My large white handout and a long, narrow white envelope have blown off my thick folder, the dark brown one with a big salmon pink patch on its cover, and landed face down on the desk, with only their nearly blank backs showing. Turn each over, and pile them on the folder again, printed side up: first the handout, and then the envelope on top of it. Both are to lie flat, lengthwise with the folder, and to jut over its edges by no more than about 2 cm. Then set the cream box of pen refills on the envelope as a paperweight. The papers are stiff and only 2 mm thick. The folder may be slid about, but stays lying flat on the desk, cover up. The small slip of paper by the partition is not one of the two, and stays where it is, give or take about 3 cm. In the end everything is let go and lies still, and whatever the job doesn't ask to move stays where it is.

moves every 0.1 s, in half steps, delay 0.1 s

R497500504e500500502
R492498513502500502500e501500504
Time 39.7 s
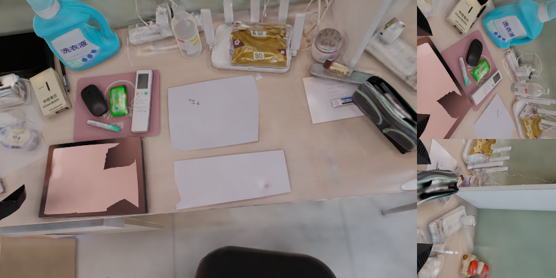C572 R613673301466528590593500536094e582698197 L370672286541559569584504446095e393678190

R484496526503498507500e503502510
R472494538505496509500e504502517
R463492549507496511500e503502523
R451492558506494515500e502502527
R442492566504494517500e505502533
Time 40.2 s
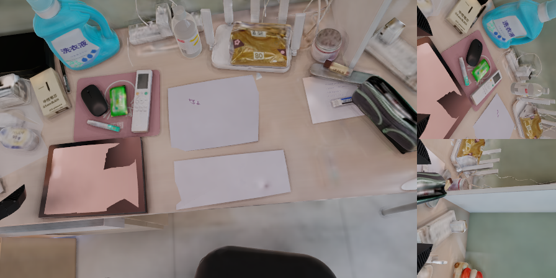C572 R607672309462522590593505537094e583698200 L370672286541559569584504446095e393678190

R431492573503492519500e505500535
R419494575501490520500e505500539
R409500574497490520500e504500541
R395502572495490520500e504498543
R381508566492488517500e504498545
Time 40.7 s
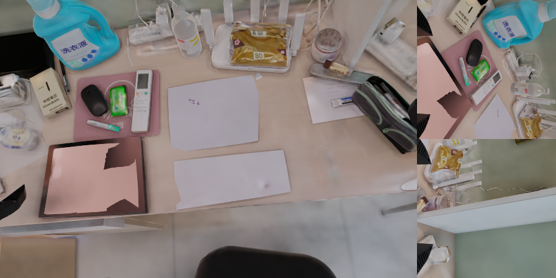C572 R588670328454513588588521543094e584698210 L370672286541559569584504446095e393678190

R371514556486486514500e503496547
R362520547482484512500e505494549
R357526536481482507500e503492549
R353536521479480503500e503490549
R352542505476480499500e503490547
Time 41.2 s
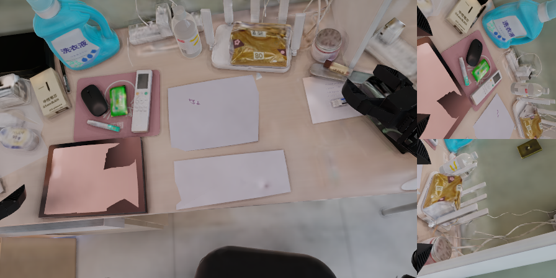C572 R554675340442520579579537549094e584697221 L370672286541559569584504446095e393678190

R356550490475480492500e503488547
R362554474476478486500e502486545
R372560460476478482500e502486543
R388562450477478479500e502484541
R404566440479478475500e503484539
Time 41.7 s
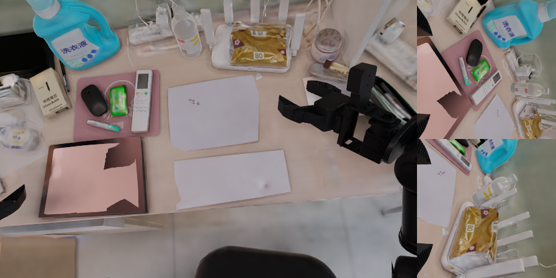C572 R520689335433542562574541553094e585693232 L370672286541559569584504446095e393678190

R420566436484478471500e501484536
R435566432484478469500e501484535
R449562432486478470500e501484533
R465558436490480470500e502484529
R478554440494482471500e503486523
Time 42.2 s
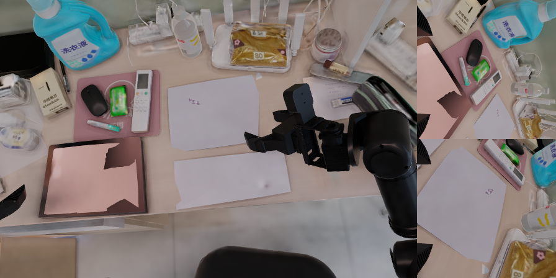C572 R503705318437566542573530562094e585690241 L370672286541559569584504446095e393678190

R488550446496482473500e503486521
R495544451495484475500e503486521
R502536460497486477500e501488518
R505530468499488480500e500490516
R506522475498490484500e500492512
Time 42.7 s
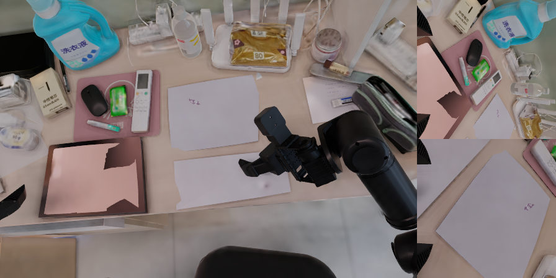C572 R501715306448580532569517571094e586687246 L370672286541559569584504446095e393678190

R505516482499494490500e501494508
R503510490501496494500e503496505
R503506496e502498502
hold
hold
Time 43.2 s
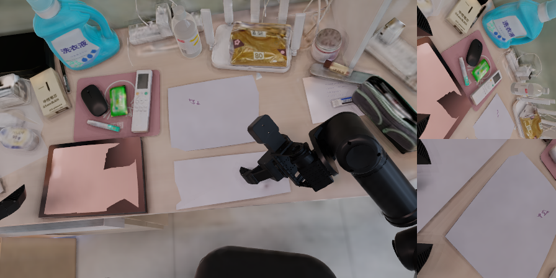C572 R502718303453583529567512574094e586686247 L370672286541559569584504446095e393678190

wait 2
R500512502
R501524506
R499526506e520490501
R497516504e531478508
R502520500
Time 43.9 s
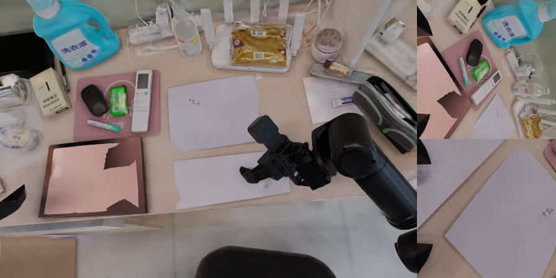C572 R502722304452583529567512573094e588685246 L370672286541559569584504446095e393678190

R499524496
R500518488e526484500
R501508480e532478505
R508508473
R508506469
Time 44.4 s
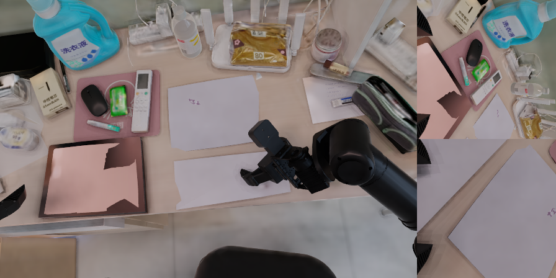C572 R502725302452583530567512574095e594681247 L370672286541559569584504446095e393678190

R507506465e529486492
R509506465e533482493
R511506465
R509506467
R507506465
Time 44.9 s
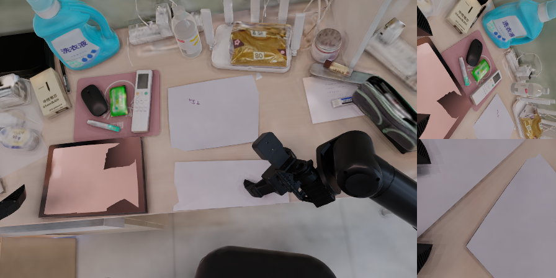C572 R504725295453583530567511574095e600679244 L370672286541559569584504446095e393678190

R507506467
R505506466e520490491
R503506464e518490490
R503506462
R501506462
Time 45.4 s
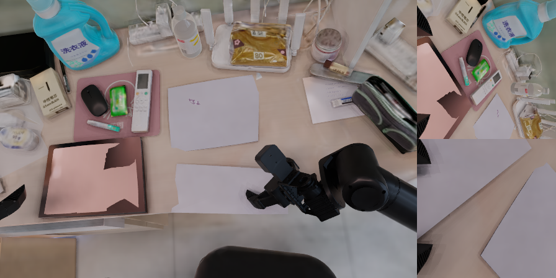C572 R505725288453583530567511574095e604678240 L370672286541559569584504446095e393678190

R501506462
R501506464
R501506464
R501506466
R501494480
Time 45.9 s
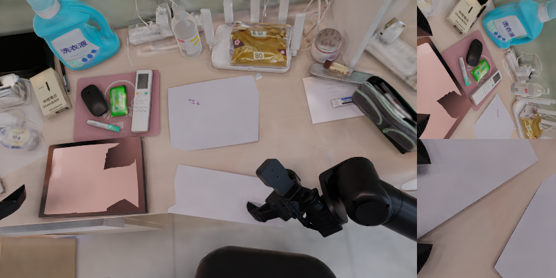C572 R505725281453583530567511574095e606678237 L370672286541559569584504446095e393678190

R499482492
R499472504
R499468508
R499478506
R504480503518498503490
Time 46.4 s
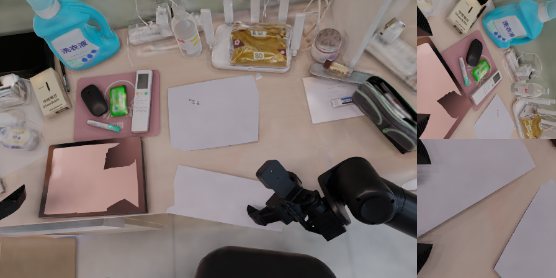C572 R505720279453583529567512574094e607677237 L370672286541559569584504446095e393678190

R508478497533496507490
R510476483537494509476
R513476478535492507480
R514478476535492507472
R514482474535492507480
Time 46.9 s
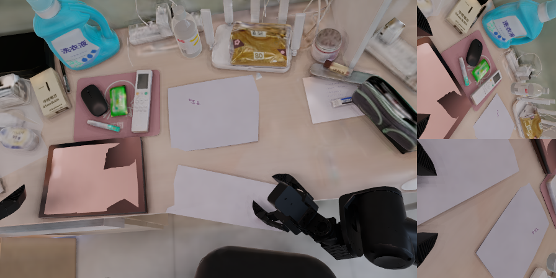C572 R509714280447568551564492577070e616673225 L370672286541559569584504446095e393678190

R515488468534490505472
R514488470534490505480
R508498475518494503487
R503510482
R500504498
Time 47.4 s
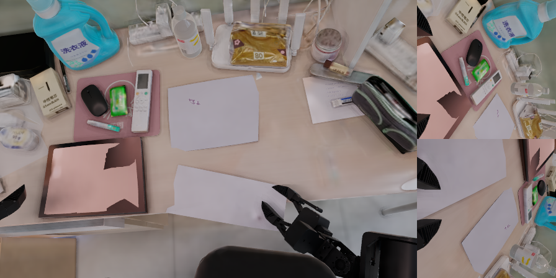C572 R512711276442551563559474576039e626660213 L370672286541559569584504446095e393678190

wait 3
R505498493507486505490
R512496488517472508490
R523506483521468505487
R523508483521470505491
R522508485521470505495
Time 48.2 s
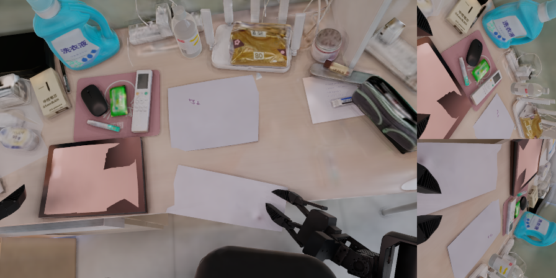C572 R513708273427538557546466582027e630650211 L370672286541559569584504446095e393678190

R524508487523472505500
R524508489526472504500
R522508489526472502500
R521506491528474502500
R521504493530476504500
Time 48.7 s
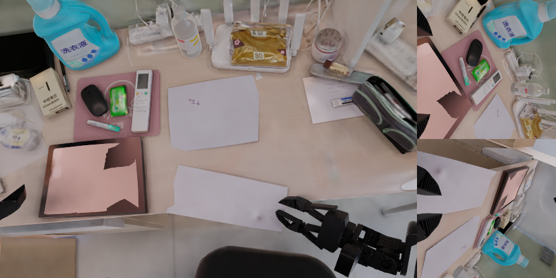C572 R517709269412523541525449582024e631647211 L370672286541559569584504446095e393678190

R521506493530476502500
R521508497532478501500
R518508499534480501500
R517508496534482501500
R514510498536484501500
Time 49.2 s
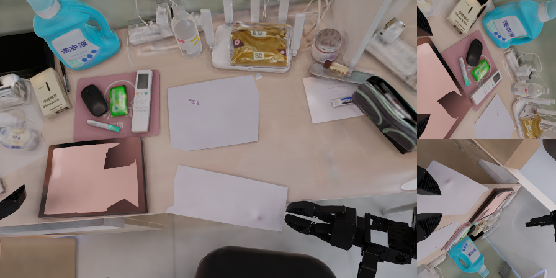C572 R522711265404512526509427568024e630652213 L370672286541559569584504446095e393678190

R514512498538486501500
R510514501538488499500
R508516501539492497500
R506514503538494499500
R504518503538496499500
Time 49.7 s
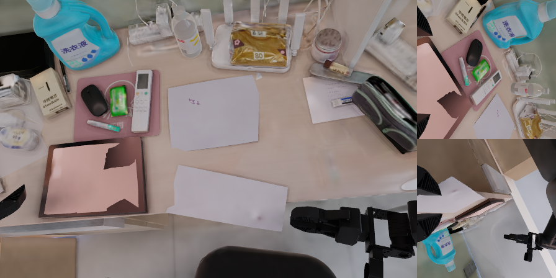C572 R524715263402506517502408540024e628657215 L370672286541559569584504446095e393678190

R499518506540500500500
R497518504540502500500
R495516503536504499500
R493516503535506499500
R483506504520504501500
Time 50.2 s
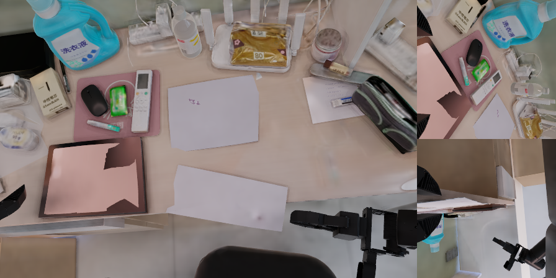C572 R525720264402502519499400505024e626660214 L370672286541559569584504446095e393678190

R473498504
R469496508
R469496508
R471496506
R475496507
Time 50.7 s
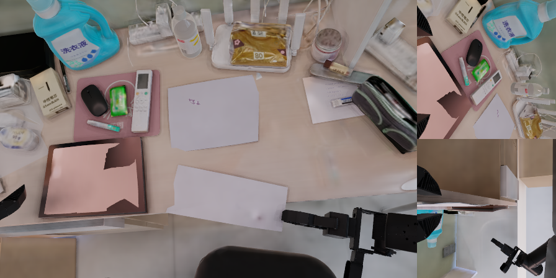C572 R519721265402501520499400500024e625663213 L370672286541559569584504446095e393678190

R485496506
R493496503500500502475
R497496504500500500475
R498496502500500500484
R498496502
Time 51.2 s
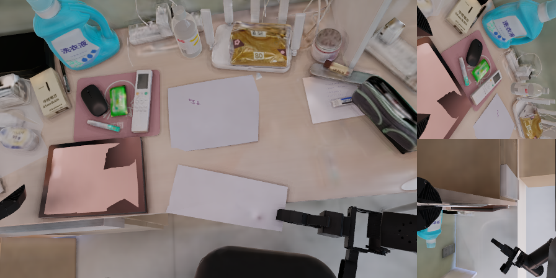C572 R516721265402501520499400500002e624665214 L370672286541559569584504446095e393678190

hold
hold
R500486500
R500474500
R500470502
R500470502
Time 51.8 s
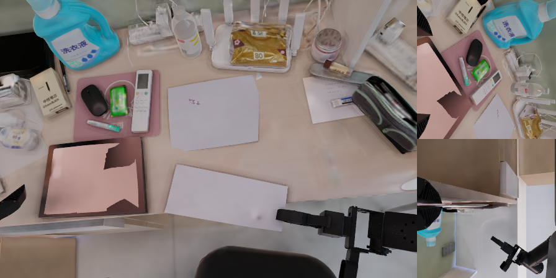C572 R516718265402500520500400501002e625663214 L370672286541559569584504446095e393678190

R500470502
R500470502
R500472502
R500484502
R500496502
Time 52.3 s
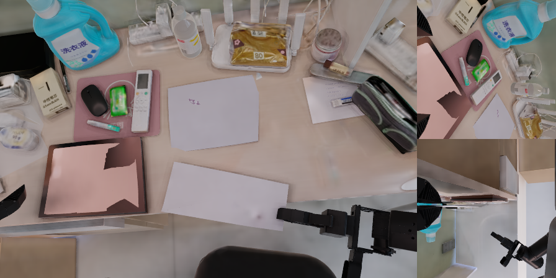C572 R516711265402500520500400500002e627659214 L370672286541559569584504446095e393678190

hold
hold
R495492507500502502499e498504500
R479468521499508510499e495514495
R460436541497516522499e487528490
R449404557492524531499e478542483
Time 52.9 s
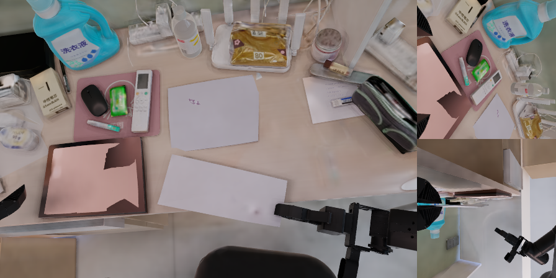C572 R513706269403496524505400501002e626661213 L370672286541559569584504446095e393678190

R453380574487530536499e472552472
R470362585484534544499e465558463
R499356593477538549499e458560452
R533364596471540550499e452556437
R568378591467540550499e448550426
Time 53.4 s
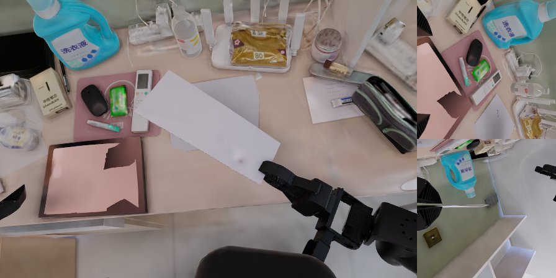C572 R507675290422470554542410511002e618673204 L370672286541559569584504446095e393678190

R596400580465538548499e445540415
R616424563463534545499e442530411
R625448544464530543499e443518407
R624468526466528538499e444508409
R614482510469524532499e447498416
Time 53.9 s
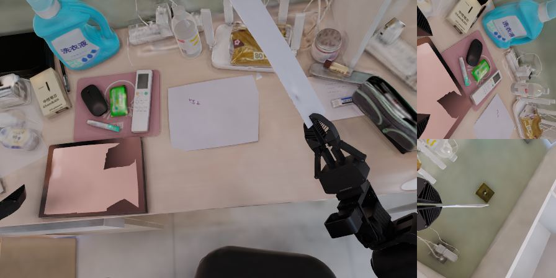C572 R533655307456468584579441519002e604682183 L370672286541559569584504446095e393678190

R598492496474518527499e452490424
R578496489481512521499e460488438
R556500488486510514499e470488453
R534500491491506507499e482490471
R513498496e492496487
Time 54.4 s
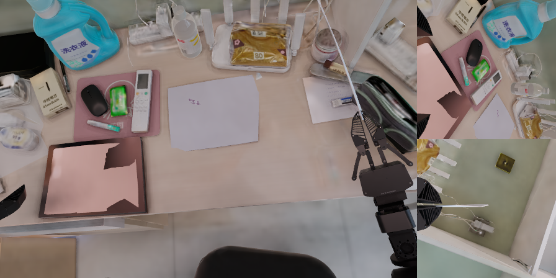C572 R553654306473479594591461517002e594680168 L370672286541559569584504446095e393678190

R504500499
hold
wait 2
R500500500488490543499
R500500500476482585499
R502496500474480599499
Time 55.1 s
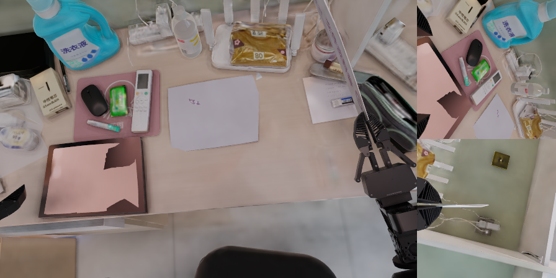C572 R554655306473480594596484524002e590681166 L370672286541559569584504446095e393678190

R502494500474480597499
R502496500474480597499e492504501
R502494500474480597499e514496502
R500504500472478597499
R500502500472478597499
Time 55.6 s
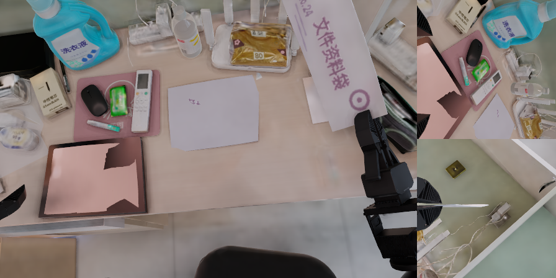C572 R554654306474479594561572533002e583684165 L370672286541559569584504446095e393678190

R502502500472478597499e508498501
R502500502472478597499e514496502
R498506502482488554499
R496504499496498512499
hold
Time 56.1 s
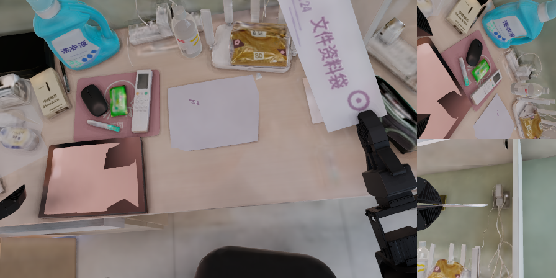C572 R554654306474479594495598520002e583684165 L370672286541559569584504446095e393678190

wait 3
L501502504e500502502
L506506513503500496500e501504508
L514512528503502492500e502510514
L524518544504502486500e503514525
L534522557505504482500e505518533
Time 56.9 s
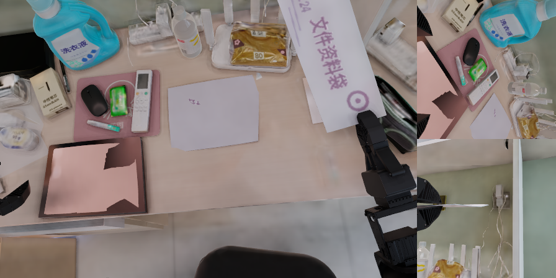C572 R554654306474479594495598520002e583684165 L372673290544557570584502446095e393679193

L544526571507504481500e506520541
L555528583505506479500e509522548
L570530591503508476500e510522556
L583528599503508476500e511522562
L596528605503508476500e515520567
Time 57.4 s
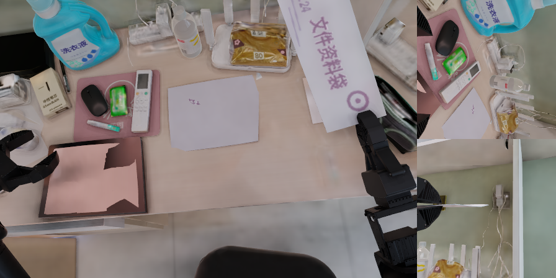C572 R554654306474479594495598520002e583684165 L385680310556545570581490442095e395684204

L610528607501510476500e518518573
L624526607497512475500e517514579
L637522604495514479500e518508583
L646520598492516483500e520502586
L655520589492516487500e522498586
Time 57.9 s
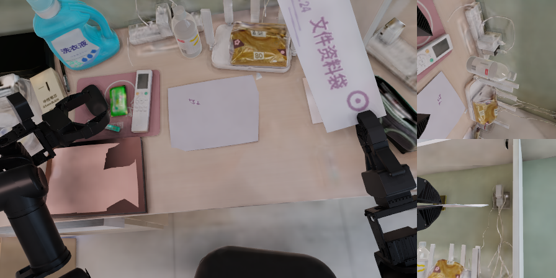C572 R554654306474479594495598520002e583684165 L415687337569533564572474436095e399687223

L658520579489516492500e522492586
L662522568486518496500e524486586
L660522555486518502500e524480584
L654528542487516508500e523476580
L641530530488514512500e522470574
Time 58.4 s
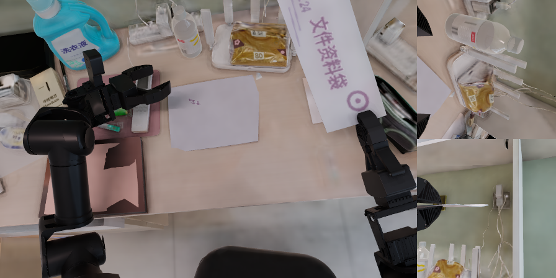C572 R554654306474479594495598520002e583684165 L454693354578537551562464430095e405684243

L627536518488514516500e522466572
L611542512487514522500e522462570
L594544505488512527500e523460566
L574544503490508527500e520460557
L557546500492506529500e517460549
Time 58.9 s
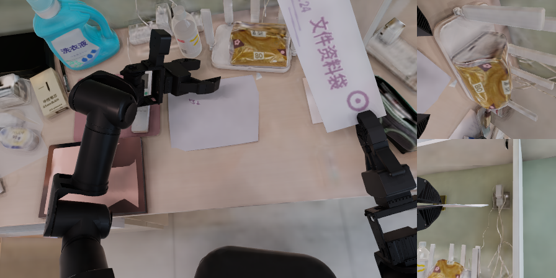C572 R554654306474479594495598520002e583684165 L482703358574555538561468428095e410676260

L536546499494506529500e516460545
L522542499496506528500e513462538
L508538501498502528500e512464532
L500534502498502526500e510468528
L496526501499502522500e509472523
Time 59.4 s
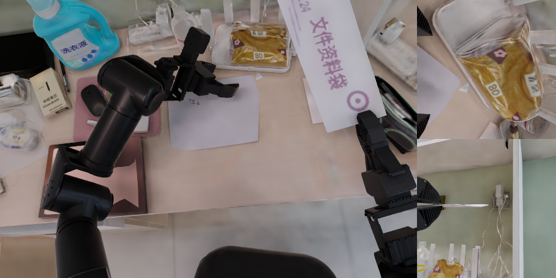C572 R554654306474479594495598520002e583684165 L489714358559573533566480427095e413667270

L492522503499500518500e508478517
L492516503498500514500e506484513
L494510501499500508500e503490508
Le500496502
hold
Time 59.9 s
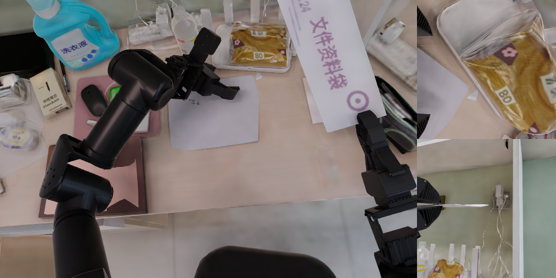C572 R554654306474479594495598520002e583684165 L488718359550580532567488427095e415662273

hold
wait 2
L498510502
L498522502
L494534499
L494526499
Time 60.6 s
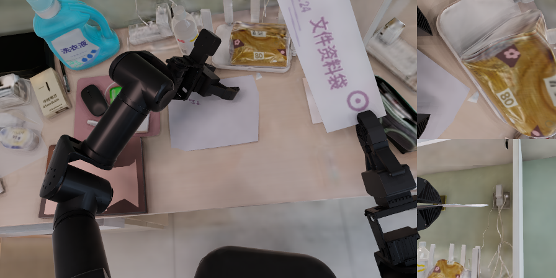C572 R554654306474479594495598520002e583684165 L487720359550580533567488427095e415663273

L496524497
L500526498
L500522486
L503510480
L503508468
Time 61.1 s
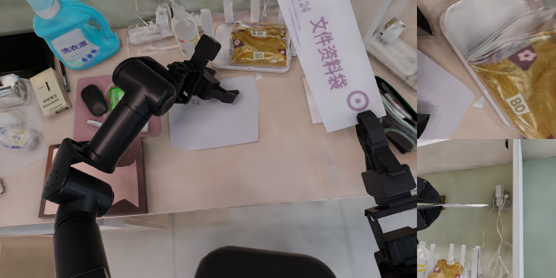C572 R554654306474479594495598520002e583684165 L487724359550580534567489427095e414665271

L503508464
L503508462
L503508462
L502508470
L503510468
